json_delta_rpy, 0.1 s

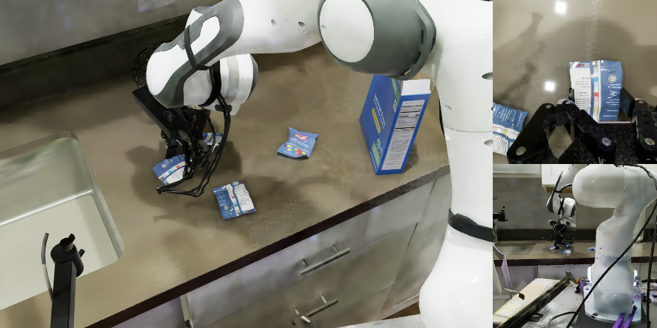R 503 370 10, -15 28 -95, 88 48 0, 62. Camera -243 352 824, 66 -11 -74, -16 -99 0

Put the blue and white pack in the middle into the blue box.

{"arm": {"position": {"x": 0.0, "y": -1.8, "z": 3.0}, "rotation": {"roll": -0.5, "pitch": -0.2, "yaw": -0.1}, "grip": 0.25}}
